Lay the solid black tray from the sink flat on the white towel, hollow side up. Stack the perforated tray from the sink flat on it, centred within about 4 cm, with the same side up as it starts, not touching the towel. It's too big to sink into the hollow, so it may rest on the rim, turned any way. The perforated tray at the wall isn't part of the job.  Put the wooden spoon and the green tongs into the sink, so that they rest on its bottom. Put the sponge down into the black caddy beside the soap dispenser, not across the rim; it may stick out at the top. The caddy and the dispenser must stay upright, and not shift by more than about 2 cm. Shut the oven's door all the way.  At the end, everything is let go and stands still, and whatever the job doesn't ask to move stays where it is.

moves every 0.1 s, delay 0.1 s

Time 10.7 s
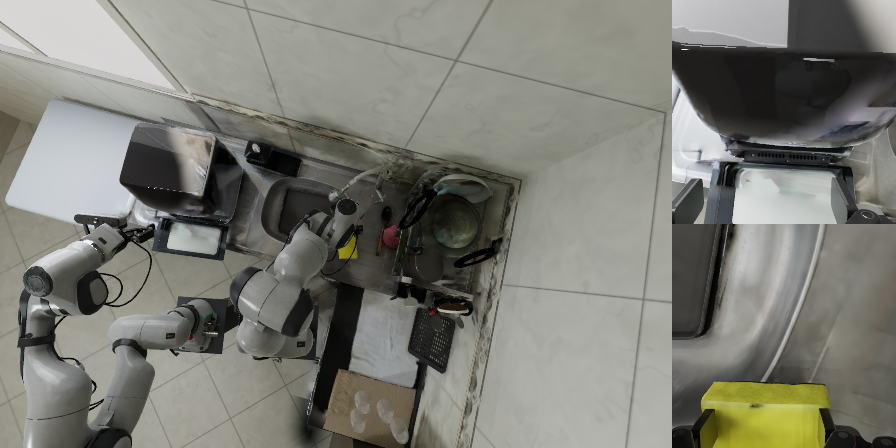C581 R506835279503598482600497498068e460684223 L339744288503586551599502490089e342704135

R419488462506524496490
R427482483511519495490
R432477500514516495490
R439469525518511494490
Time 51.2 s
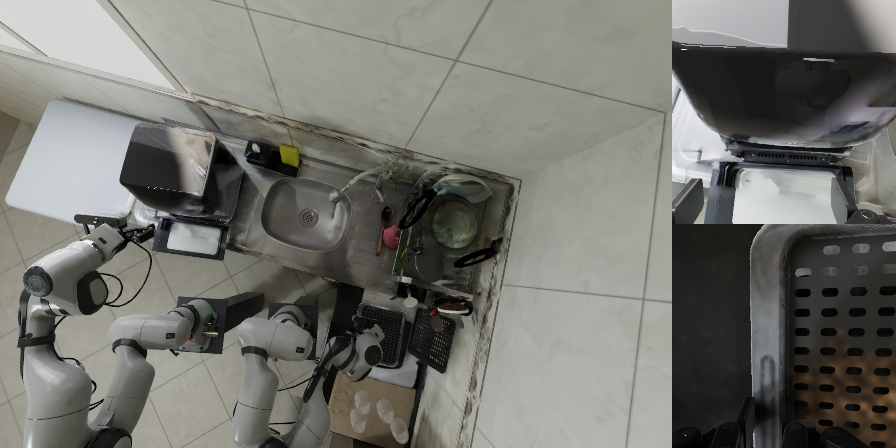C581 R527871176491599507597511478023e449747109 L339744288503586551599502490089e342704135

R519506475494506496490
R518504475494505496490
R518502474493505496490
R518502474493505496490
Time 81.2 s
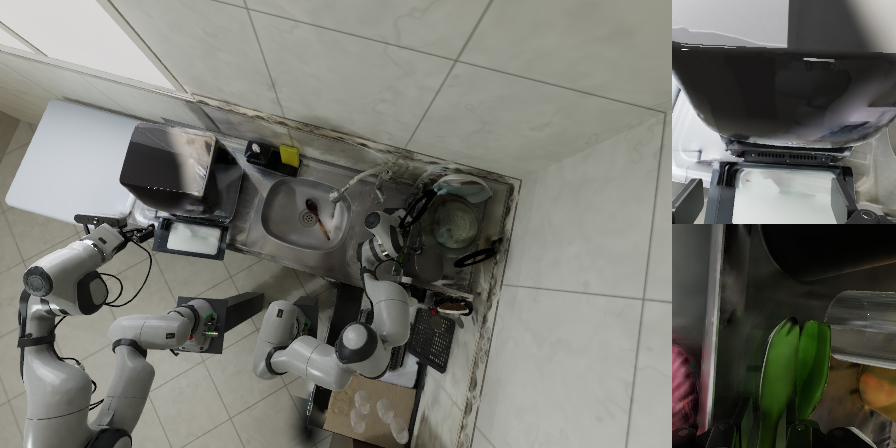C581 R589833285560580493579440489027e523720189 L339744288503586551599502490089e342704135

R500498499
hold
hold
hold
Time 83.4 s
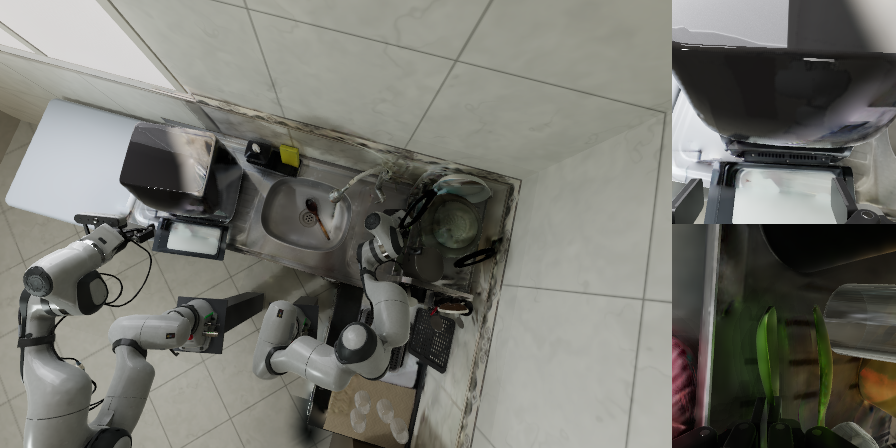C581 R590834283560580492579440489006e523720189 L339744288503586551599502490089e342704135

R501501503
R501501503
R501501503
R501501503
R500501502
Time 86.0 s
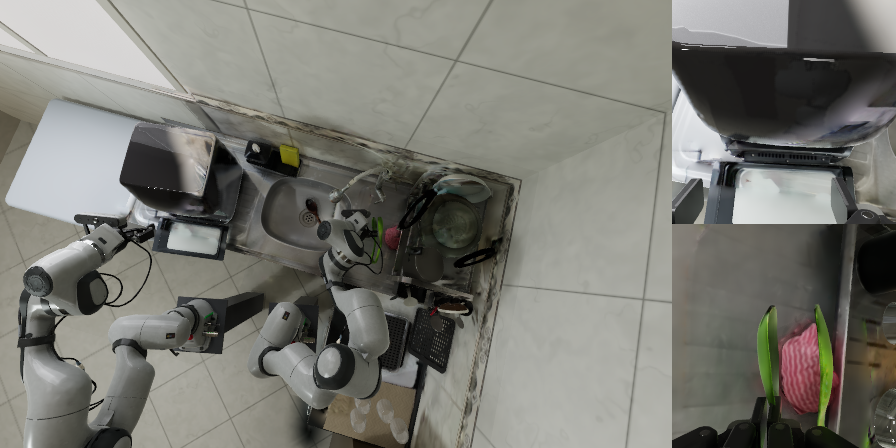C581 R535822285554583509584446492006e509702179 L339744288503586551599502490089e342704135

R404508469494488517494
R403509470492485519494
R404510474491483520494
R405511479491482521494
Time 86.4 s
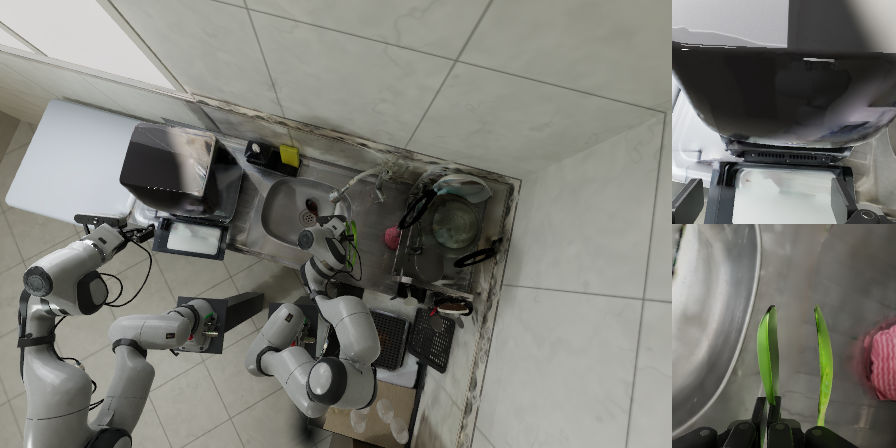C581 R510824281539591511592460504006e507701175 L339744288503586551599502490089e342704135

R407511491491483521494
R409510500491483521494
R413509514491484520494
R417510524490485518494
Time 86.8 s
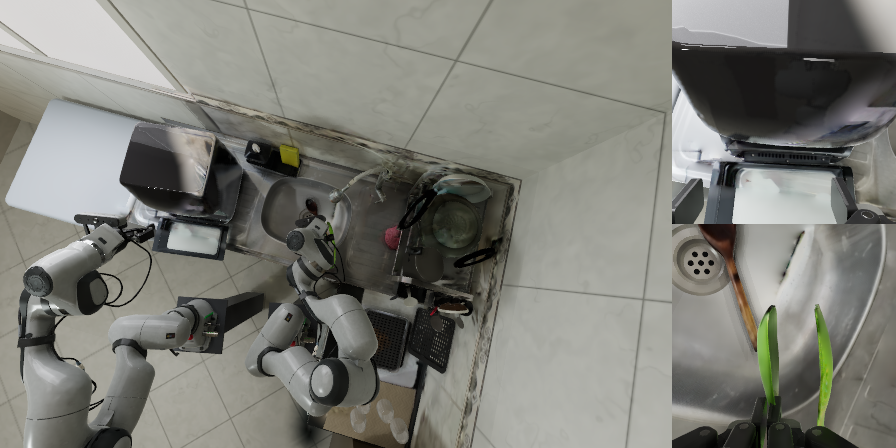C581 R481826283517598510595481523006e511704183 L339744288503586551599502490089e342704135

R426510537490486516494
R433510547490487514494
R439510553490487513494
R444511555489488512494e503531584
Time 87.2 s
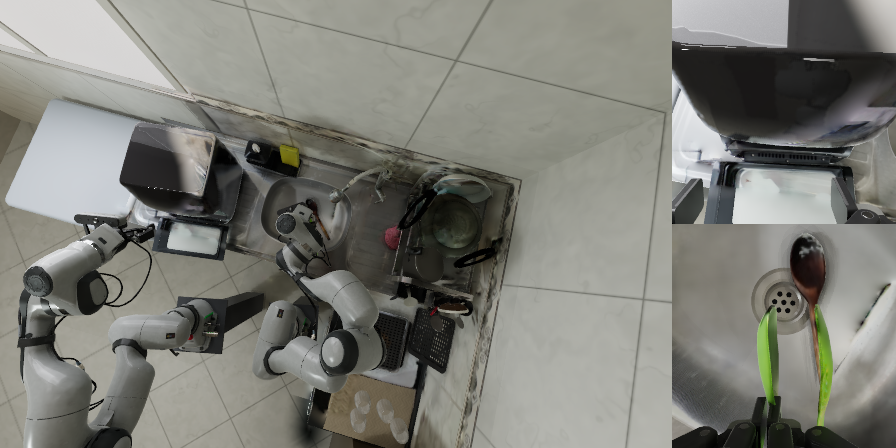C581 R461829299503600506593495535006e514710203 L339744288503586551599502490089e342704135

R453519548490490510494e500534575
R461525541490491509494
R473537528492494507494
R482545518493495506494
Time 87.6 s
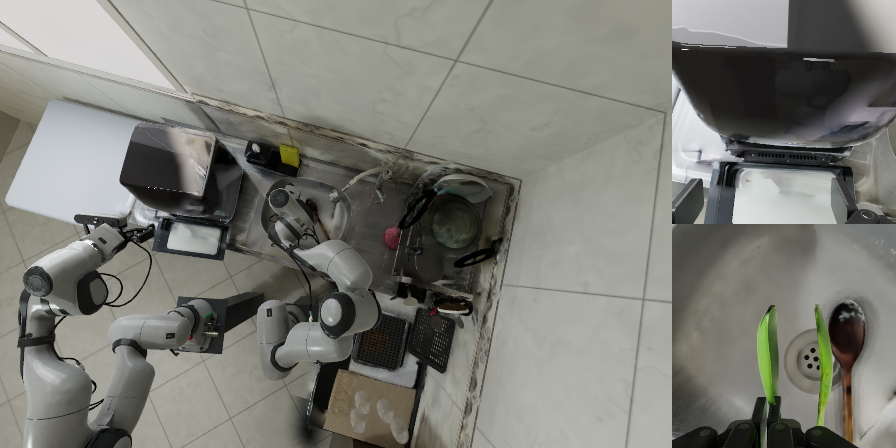C581 R451836314497600501591502542006e513717222 L339744288503586551599502490089e342704135

R490553511494497505494
R495557510497497504494
R497558512499498503494
R497558513500498502494
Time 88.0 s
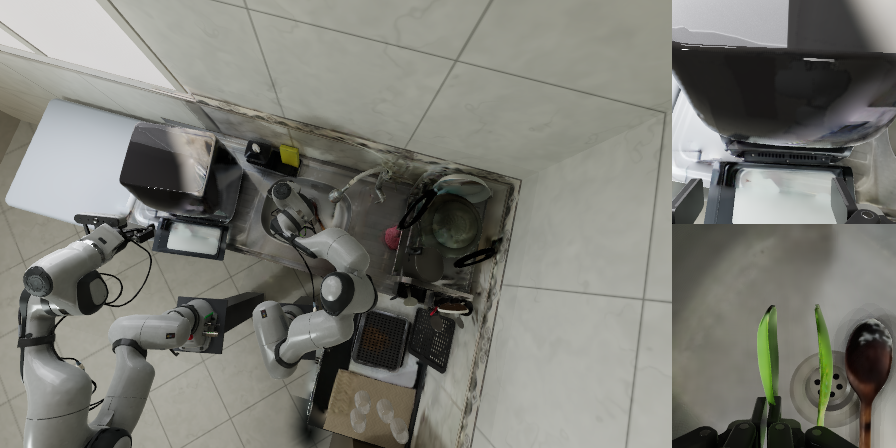C581 R450850316495600498590505543006e513726232 L339744288503586551599502490089e342704135

R496551512
R496545511
R496533509
R497524507
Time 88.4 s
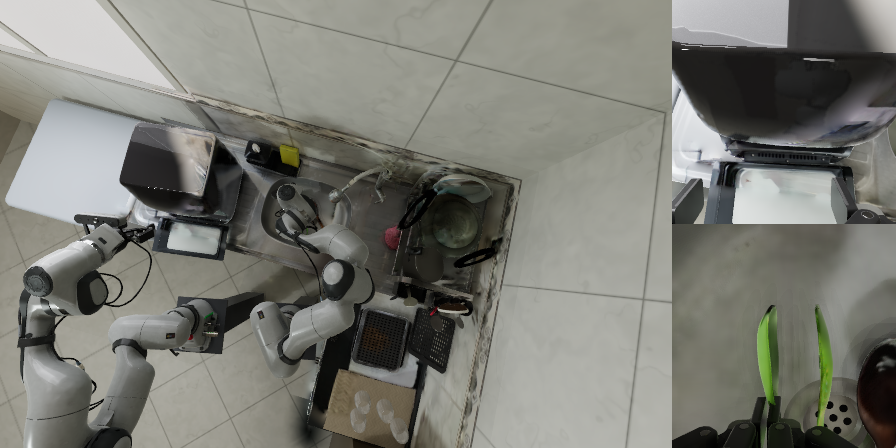C581 R450866318494600497590507544006e513736238 L339744288503586551599502490089e342704135

R498514505
R499508504
R500502503
R500499503
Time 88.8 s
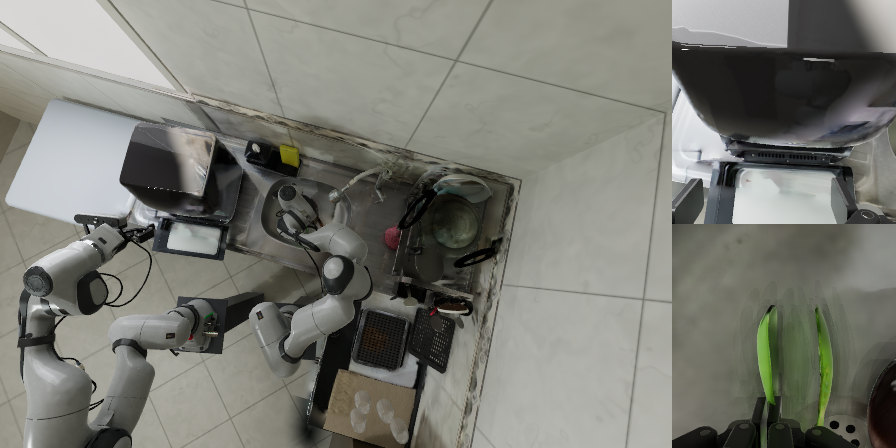C581 R449870319493600497589507544006e512740240 L339744288503586551599502490089e342704135

R500498502
R500498502
R500498502
R499498501
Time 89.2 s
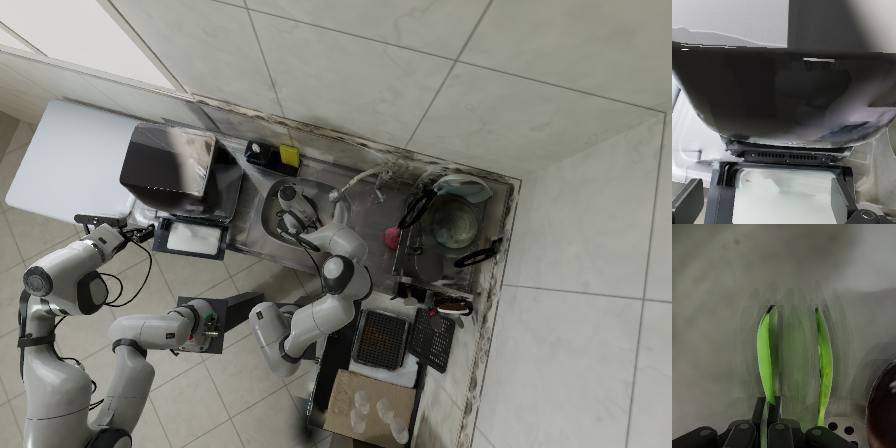C581 R450870319494600497589507545006e512740240 L339744288503586551599502490089e342704135

R499498501
R498498500
R498498500
hold
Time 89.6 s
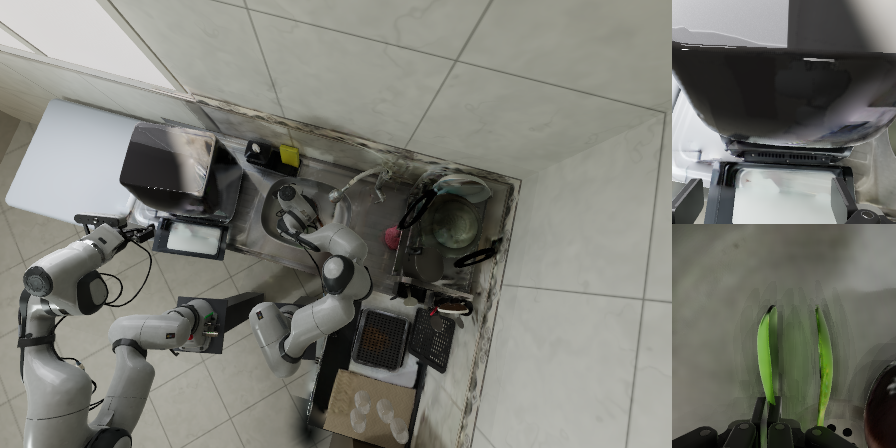C581 R449870320494600498590506544006e512740240 L339744288503586551599502490089e342704135

R501499498
R502500498
R502500498
R502500498
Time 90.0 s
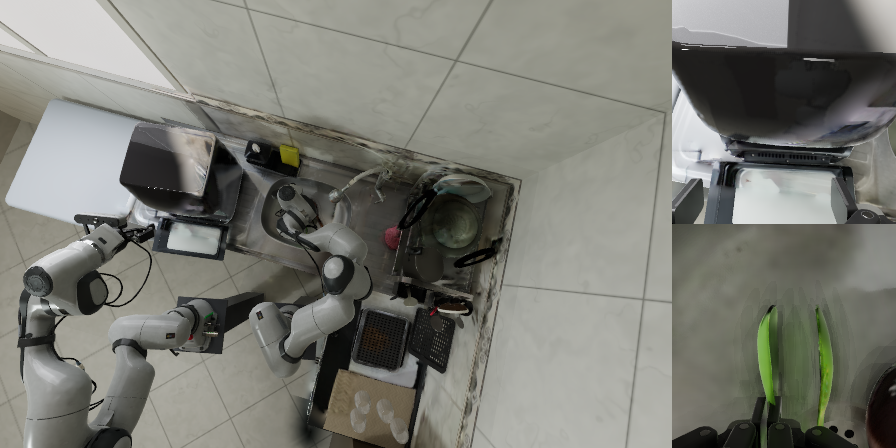C581 R449870320494600498590506544006e512740240 L339744288503586551599502490089e342704135

R501499498
hold
hold
hold
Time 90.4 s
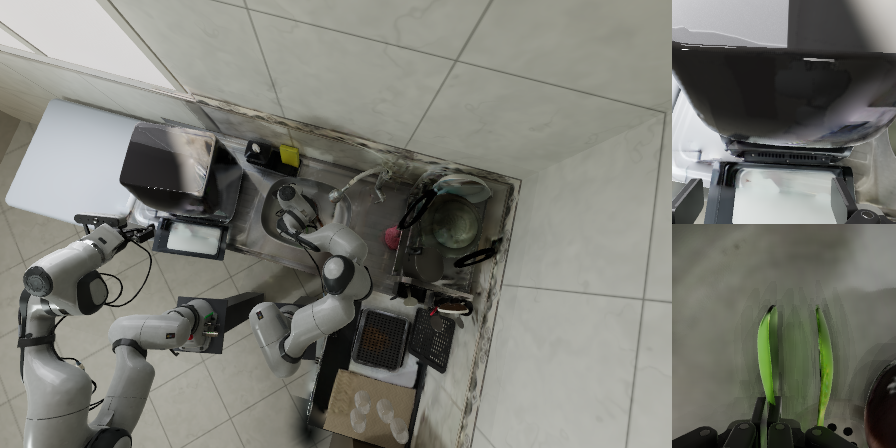C581 R449870320494600498590506544006e513741240 L339744288503586551599502490089e342704135

hold
hold
hold
R500500499500500501517 L494506498501502500460
R500500499500500500517 L487513496501505499460
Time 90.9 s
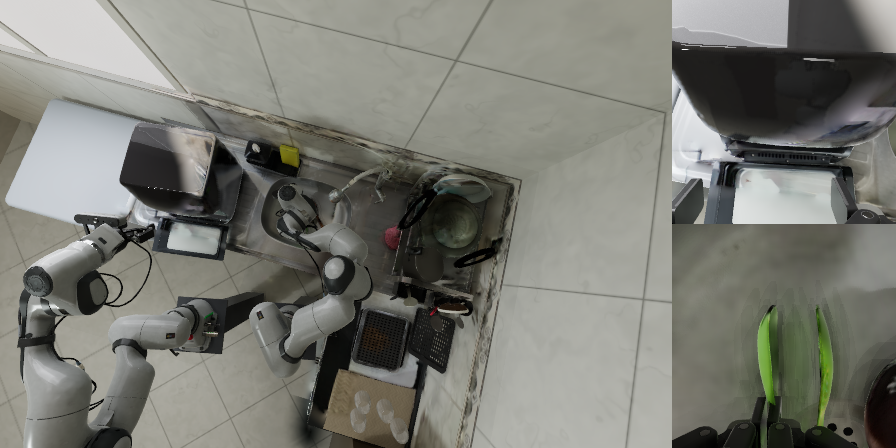C581 R449870320494600498590506544006e513741240 L339744288503586551599502490088e341705135

R500499499500500500517 L470530490503511498460
R500499499500499500506 L455546485505517497460
R500494499 L443558480508521496460
R500488499 L440563476510523495460
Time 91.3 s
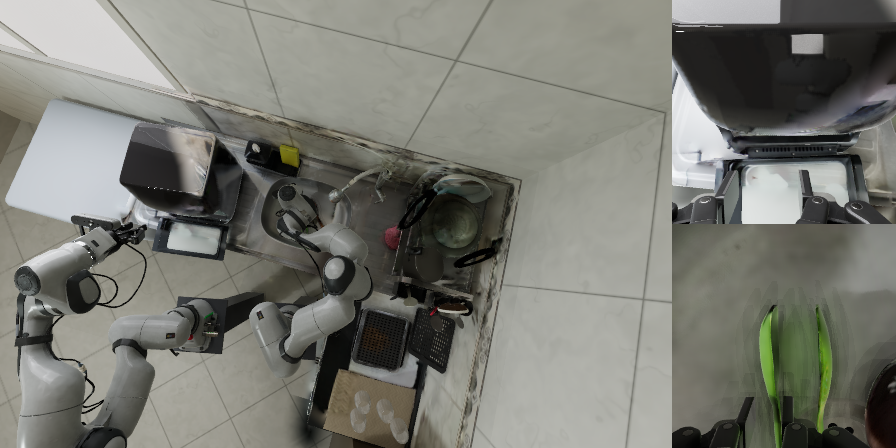C581 R449869320494600498590507544023e513740239 L327755286513586549597499476029e338706134

R502471498 L444563474512523495470
R503457497 L449561475513523495487
R507437488 L457560476514521495494
R512424477 L462560477514519495500
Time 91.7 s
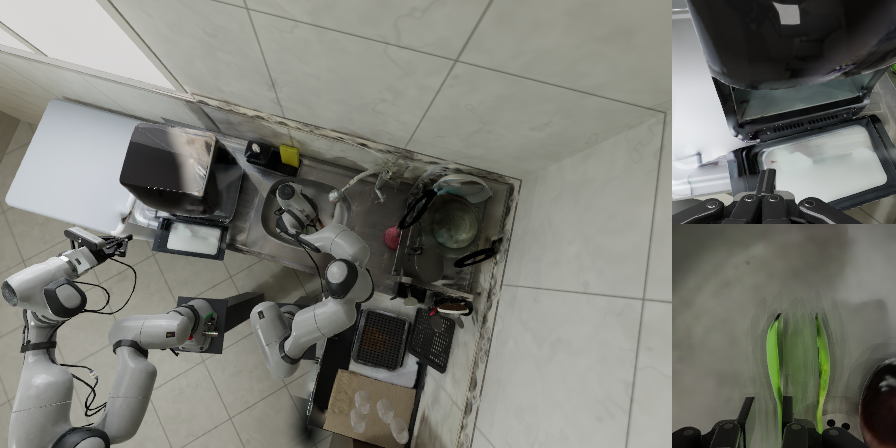C581 R448860322492600500590507543023e515737234 L309775277532579552588495453000e331712131

R518414464499500498540 L469563477514516494500
R522410454501501497540 L474565477514514494500
R522413445505506497540 L481567476514512493500e474526493
R521419439508510497540 L486569475514510493500e474530492
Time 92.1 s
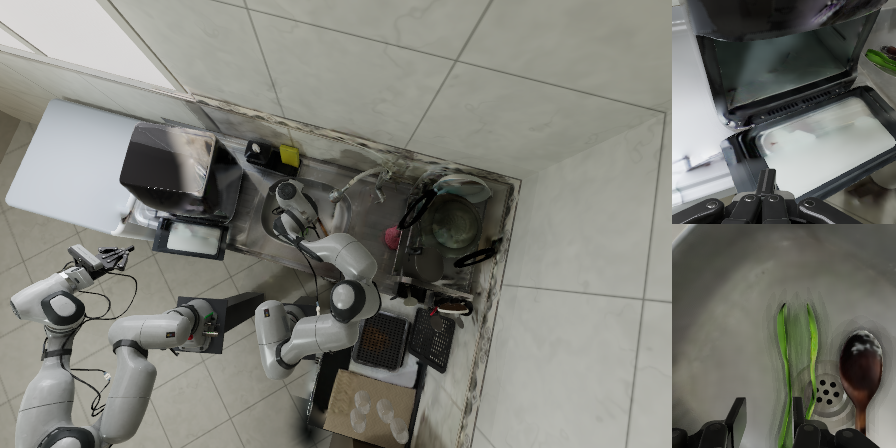C581 R453829314491599507592506539056e518723213 L300796267548565558579496439000e325721127

R516434440509513497540 L495570474515507491500
R510448444510514498527 L503569472517506490500
R503469456506512500515e485471434 L509567473517505489500
R497483468503509501500 L512564475518504489500
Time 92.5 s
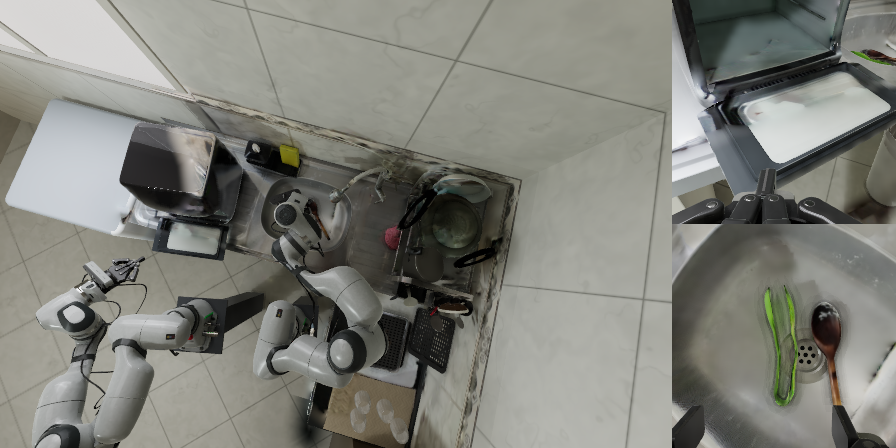C581 R459811302496598520596498529090e518712192 L300816258557552563576497435000e320729125

R493496481500505502500 L514559487516504490500
R489502491499503503500 L514555499515503491500
R487505496498502503500 L515549518512503494500
R487506498497501503500 L516546530509503496500
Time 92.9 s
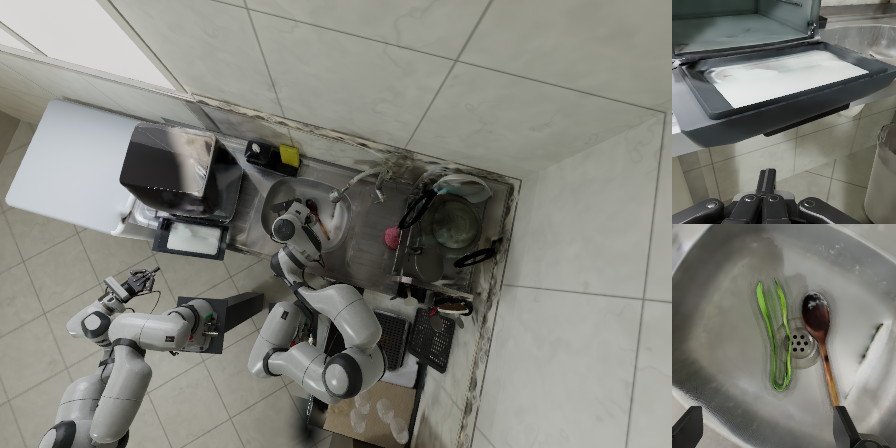C581 R460808298497597523597497525090e516710182 L305836250563539567574497433000e315740123

R488506498497501503500 L514538537507502498500
R488506499497501503500 L512533538505501500500
R489506499497500503500 L508523532504500501500
R492505499 L504516524503499501500
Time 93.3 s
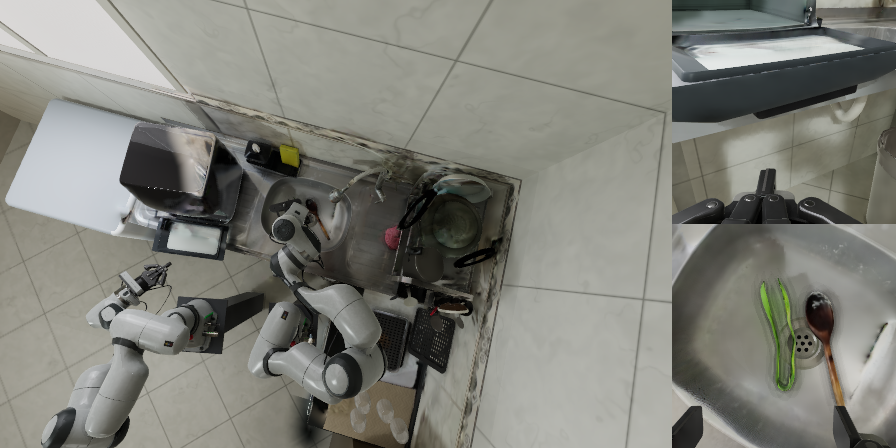C581 R458809297495597522597499524090e516710182 L309847258566535567572497430000e307751125

R496505500 L501507516503498501500
R500503501 L499502511502498502500
R503501503 L498499509502498502500
R504499503 L499498509502498502500
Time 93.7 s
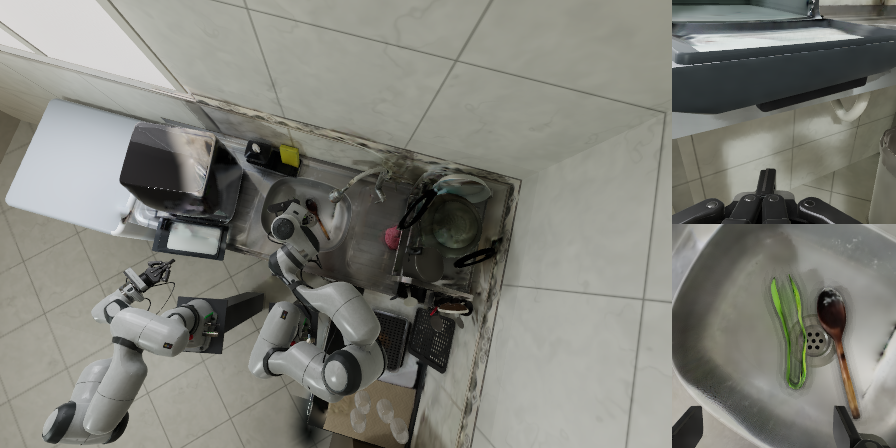C581 R456810296494598520597501525090e515709184 L310849260566534567572497430000e304755127

R503498503 L499498509502498502500
R502498502 L499498510502498502500
L500497509502498501500
L501496508
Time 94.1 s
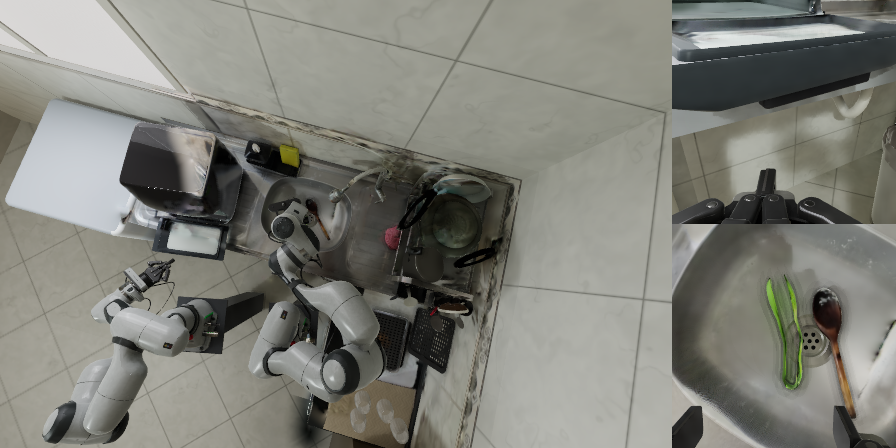C581 R457810297495598520597500524090e515708184 L309850261565535567572499431000e304756127

L502496506
L502497503
L501498500
L500499498
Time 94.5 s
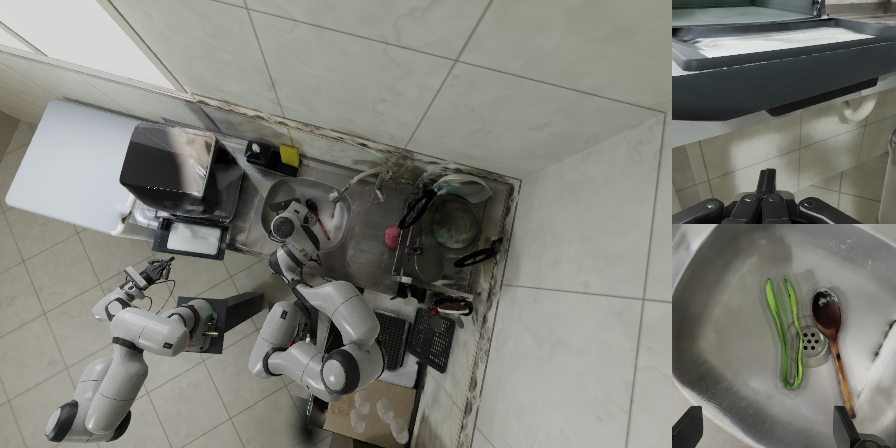C581 R457810297495598520597500524090e515708184 L310849263564534569573500431000e304758127

L500499497
L500500498
L501500498
L501501499
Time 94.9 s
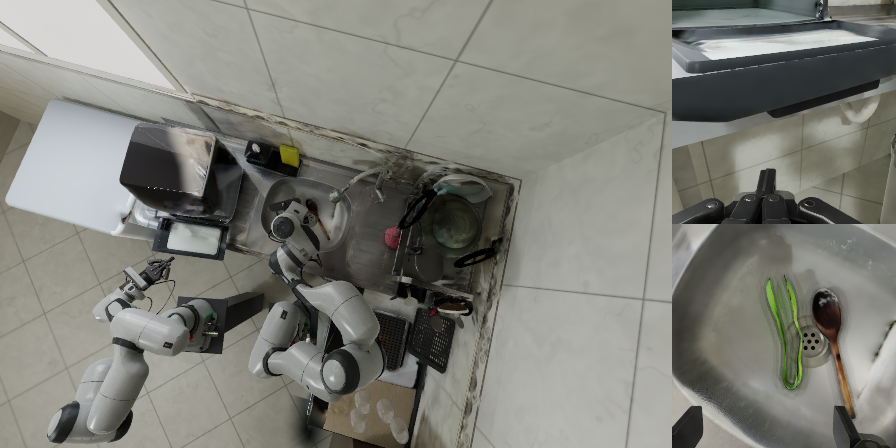C581 R457810297495598520597500525090e515708184 L309849262564534569573500432000e305758126

L501501499
L501501498
L501501498
L501501499
L502501503
L503501507
L506502519
L508503530
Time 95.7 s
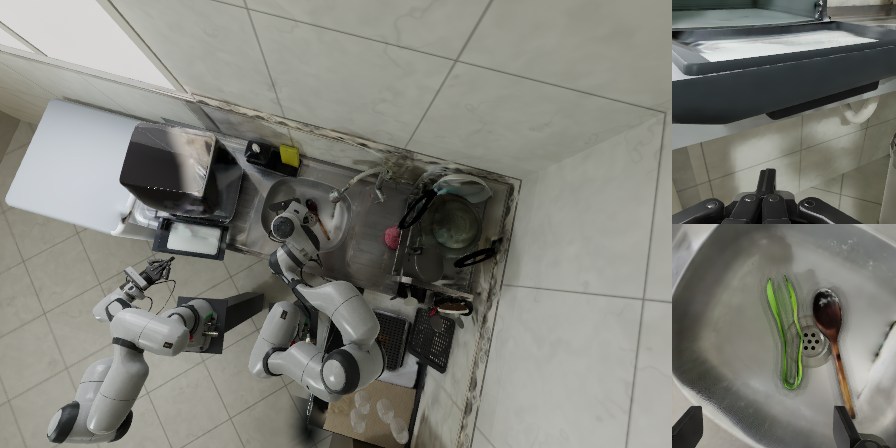C581 R457810297495598520597500525090e515708184 L310849263564534569573500432000e304758127

L509497535
L508490535
L505477526e484495511
L500465517e495486503
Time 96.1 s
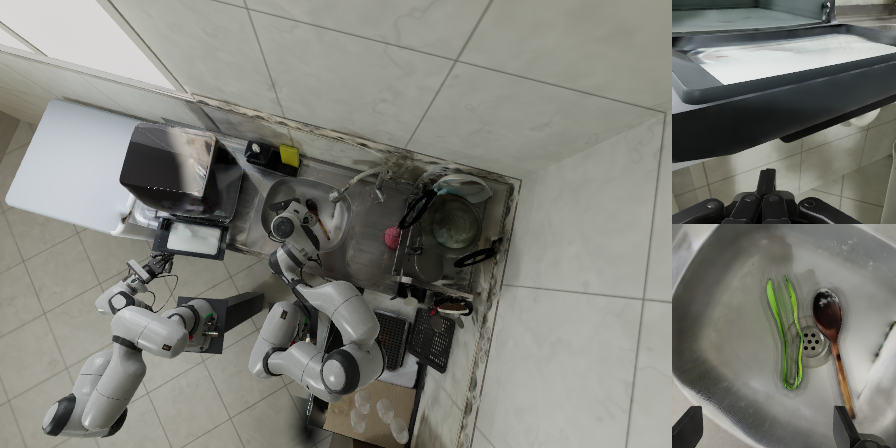C581 R457810297495598520597500525090e515708184 L314845273565534568572500431000e299758130

L498455511
L498450507
L500445506
L503439509
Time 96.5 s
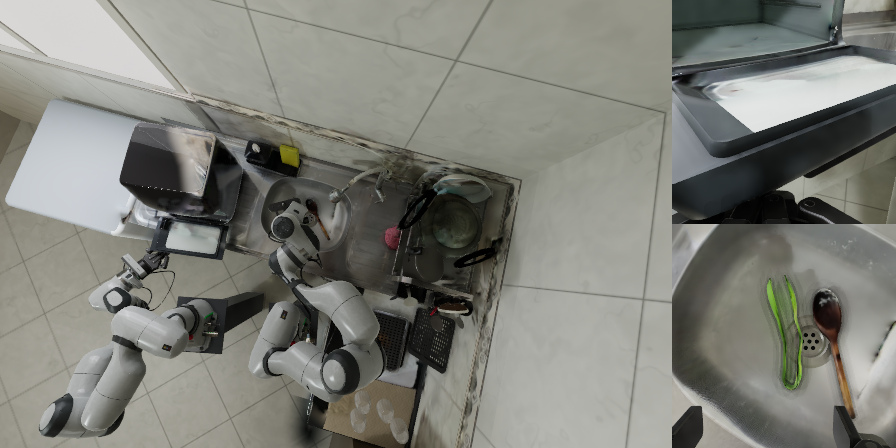C581 R457810297495598520597500525090e515708184 L312836276564535568573501431000e299756130

L505438513
L507439515
L508443519
L508445523
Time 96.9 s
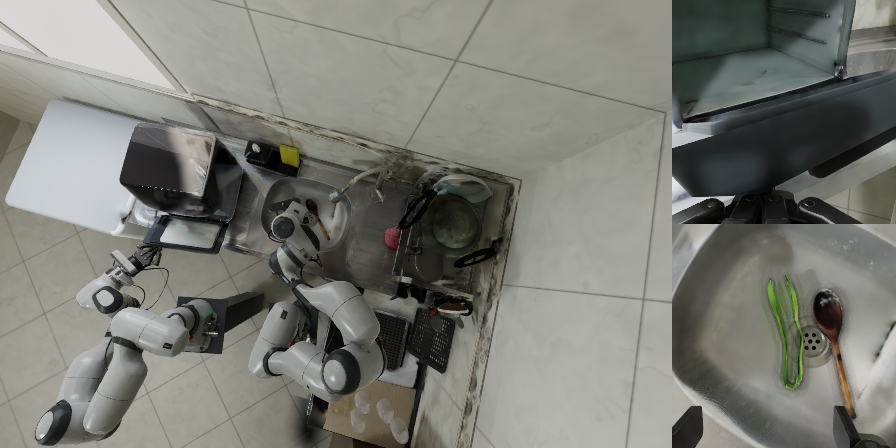C581 R457810297495598520597500525090e515708184 L313819281564536568573501431000e300751129

L508449528
L508451533e481493514
L509457539e472496521
L509461544502500497500
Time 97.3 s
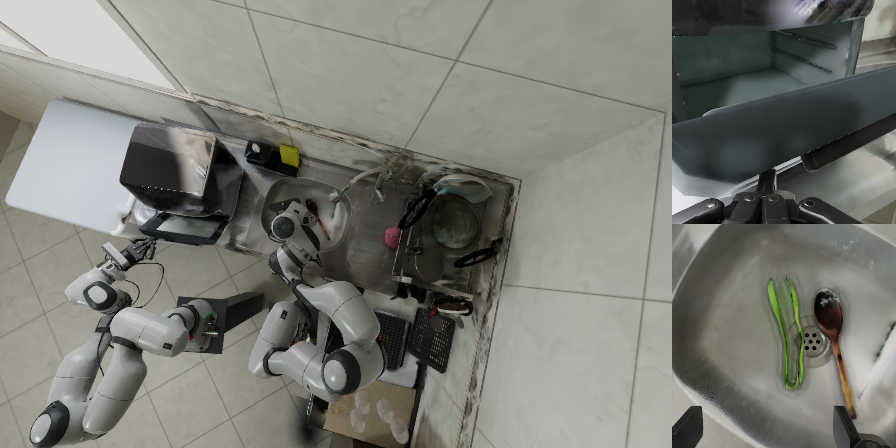C581 R457810297495598520597500525090e515709184 L314809287563537568573500432000e297748132

L509468546503500497500
L509474546503500496500
L508482543503501496500
L505486540502501496500
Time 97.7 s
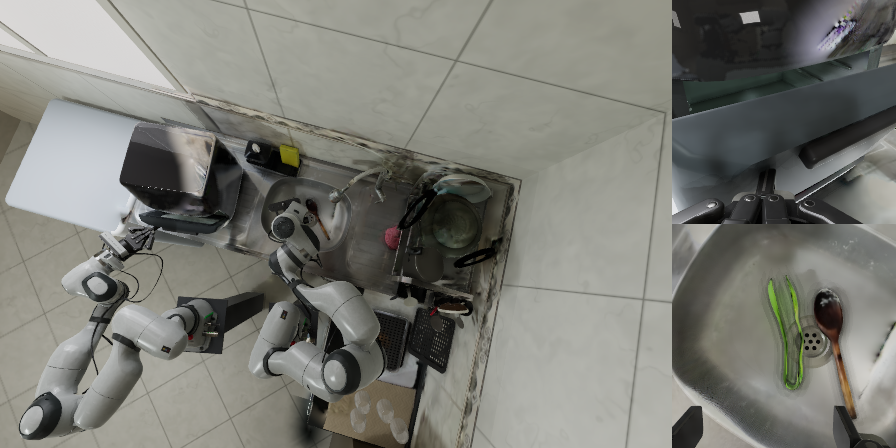C581 R457810297495598520597500525090e515709184 L317803298563538568573501432000e288747140

L503489536502501496500
L501489533502500496500
L500490529503500496500
L499490526503499496500
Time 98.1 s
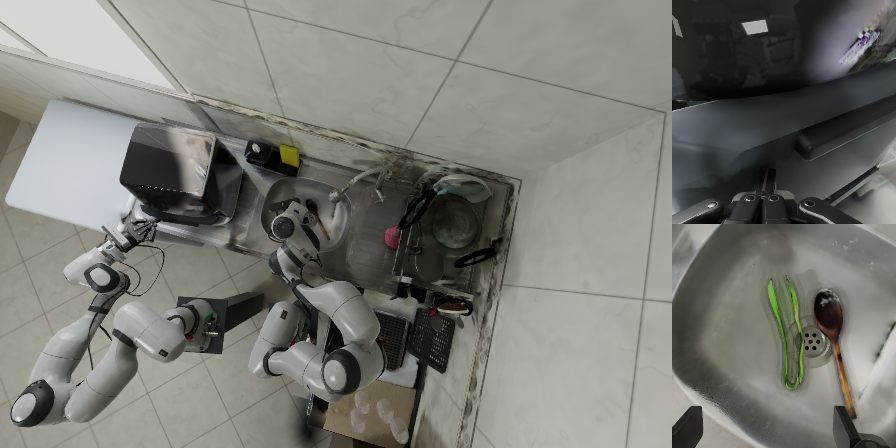C581 R457810297495598520597500525090e515709184 L319803304564538567572501431000e282747146

L498490522503499495500
L498491520502499495500
L497491518502500495500e489505514
L497491516503500496500
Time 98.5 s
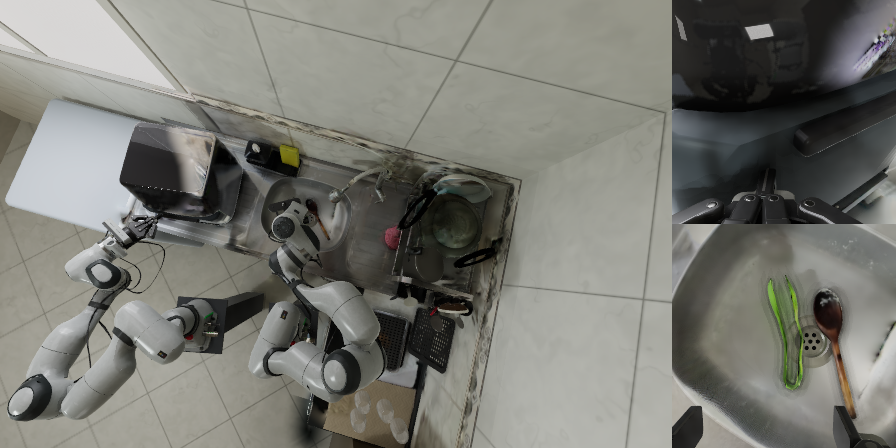C581 R457810297495598520597500525090e515709184 L319803307564538567572500431000e280747149

L497491515503500496500
L497491514503500497500
L497491513503499497500
L496491512503499497500
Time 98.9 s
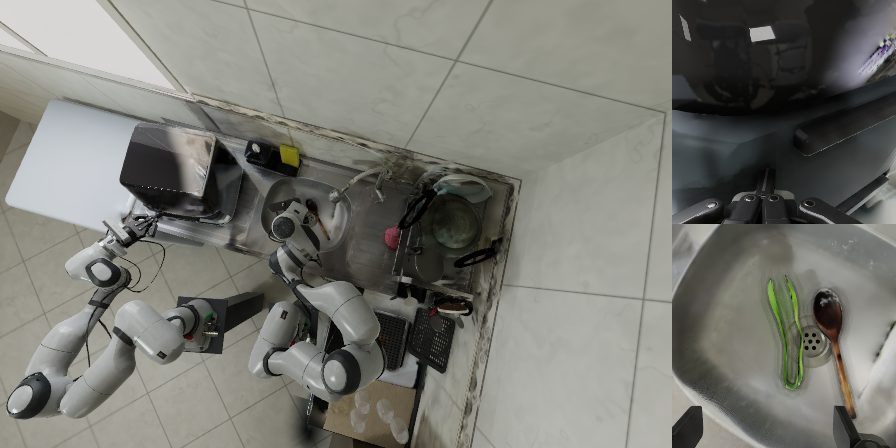C581 R457810297495598520597500525090e515709184 L319803307564537567572500431000e279747150

L496491512503499497500
L496491512503500498500
L496492512504500498500
L496492512504500499500
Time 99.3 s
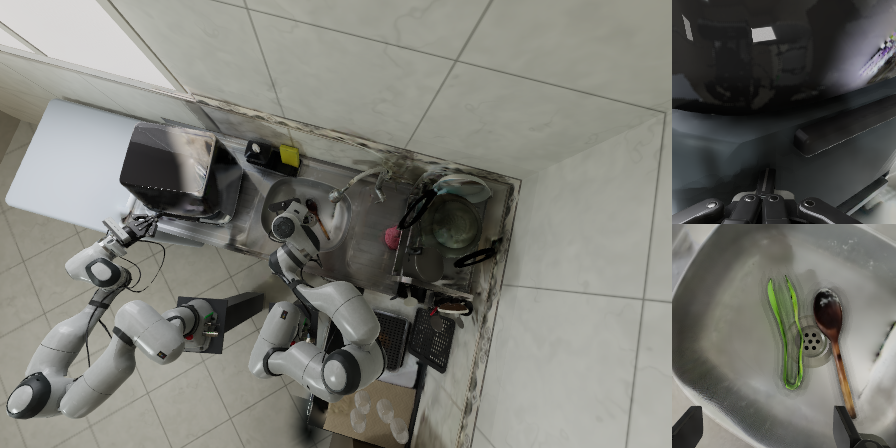C581 R457810297495598520597500525090e515709184 L319803307564537567573499431000e279747150

L496492512503500498500
L496492512503500498500
L496492512503500498500
L496492512503500498500
L496492512503500498500
L495490507503500498500
L495489502503500498500
L492485488503500498540
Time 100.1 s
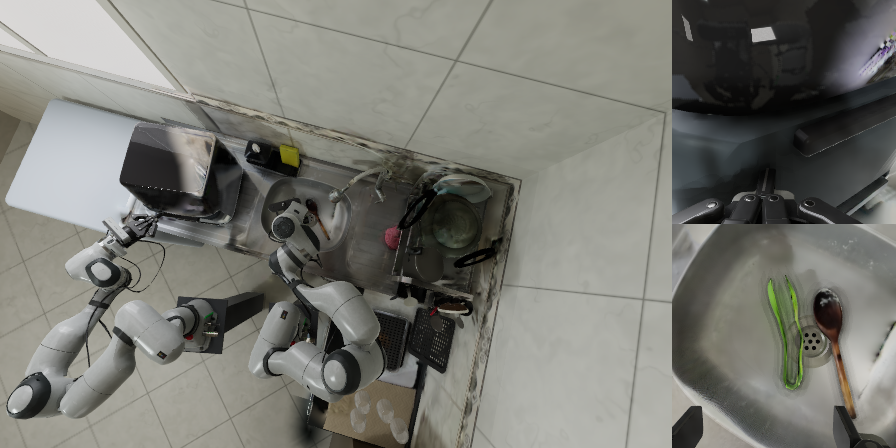C581 R457810297495598520597500525090e515709184 L319803307564537567573499431000e280747149

L489482474503500498540
L488480460503500499540
L489479450503500498540
L494480451504500498540
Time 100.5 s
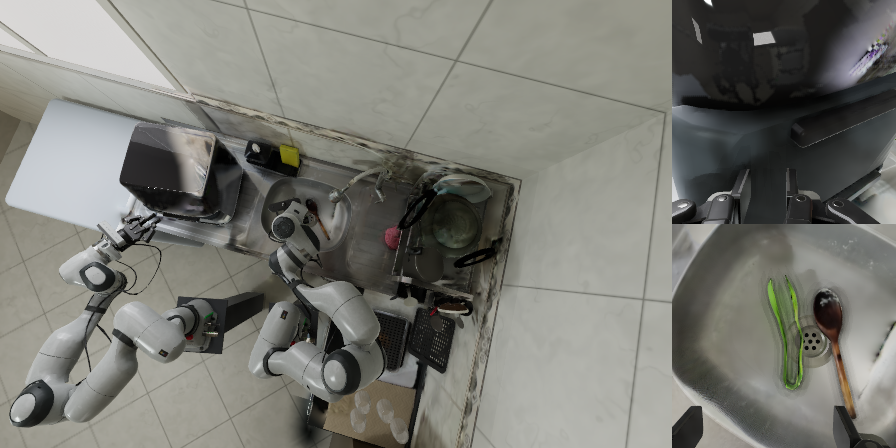C581 R457810297495598520597500525090e515709184 L315800300564537567573499431042e287746142

L497481456504500498540
L501484469504500498534
L504485480503501498520
L506487491503502498507
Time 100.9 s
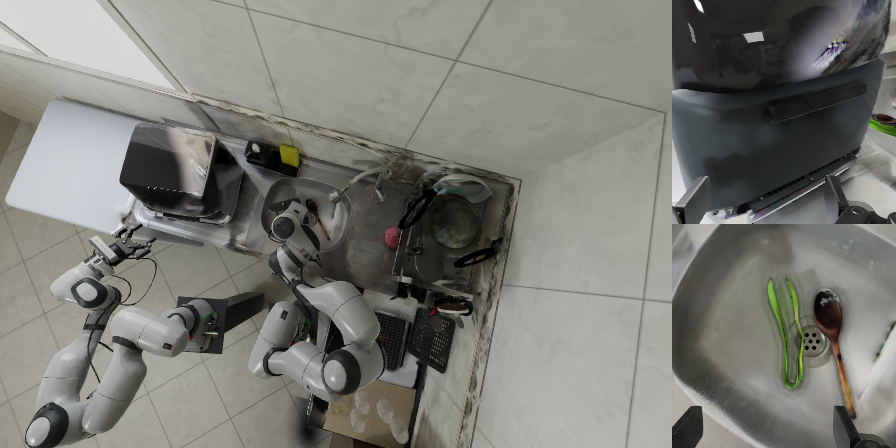C581 R457810297495598520597500525090e515709184 L312797288562537569574500433089e299745131

L507489497503503498500
L506490500503503498500
L506491500503502497500
L505491500503502497500
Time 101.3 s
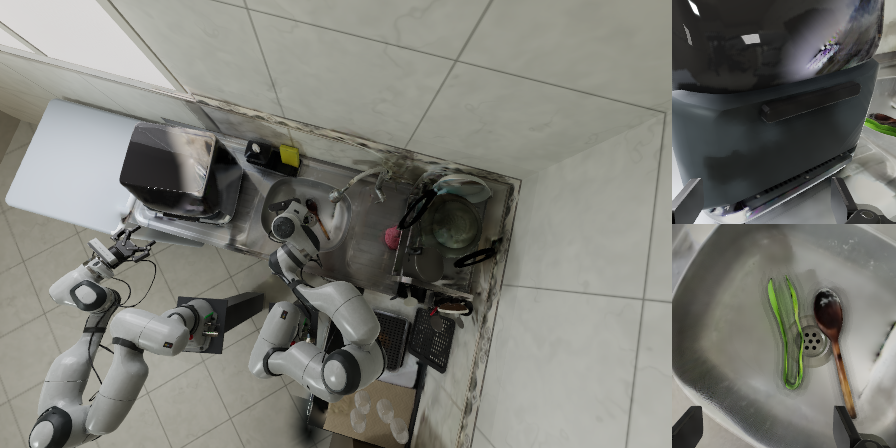C581 R457810297495598520597500525090e515709184 L312797287563537569574500433089e301745130

L505491500503502497500
L504493500502502498500
L502495500
L500497500
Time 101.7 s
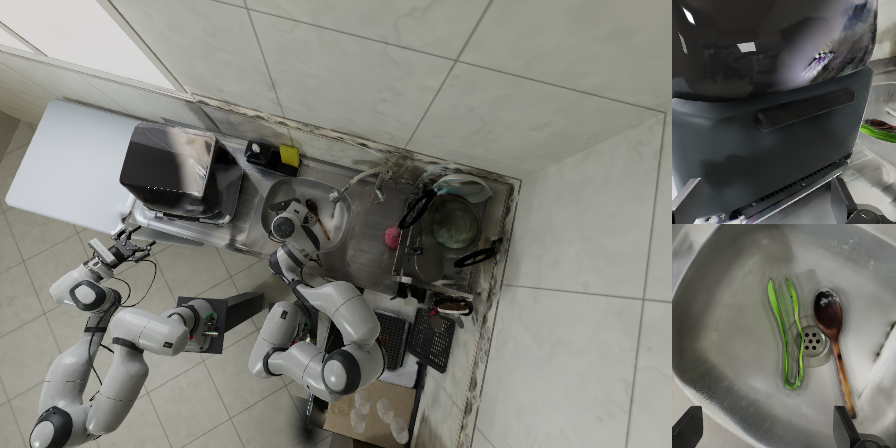C581 R457810297495598520597500525090e515709184 L314795287565534568573500431089e301746129

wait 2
L498501499
L498501499
L498501499
hold
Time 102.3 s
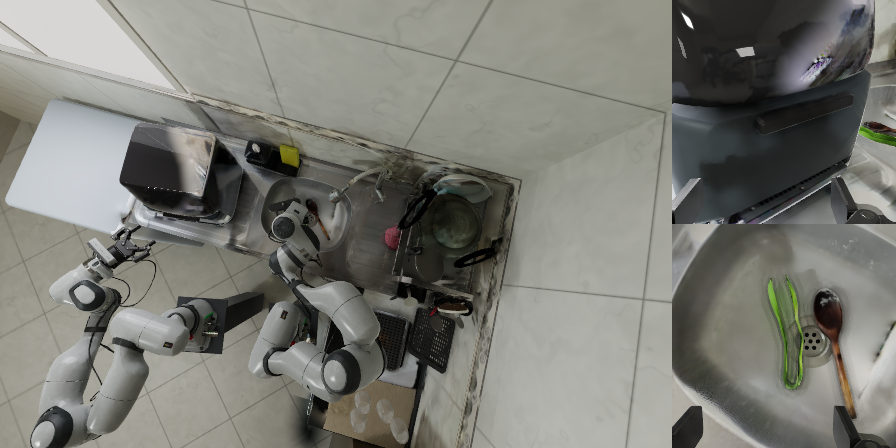C581 R457810297495598520597500525090e515709184 L314795287565534568573500431089e301746129

hold
hold
hold
hold
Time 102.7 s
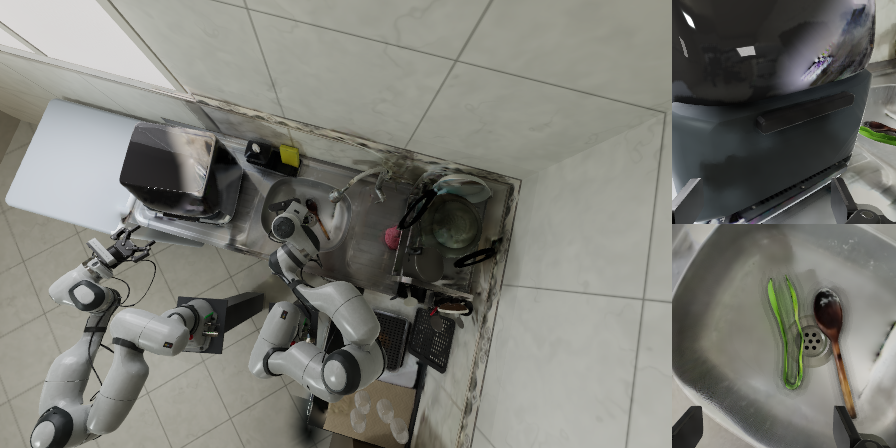C581 R457810297495598520597500525090e515709184 L313795287565534568573500431089e301746129

hold
hold
hold
hold
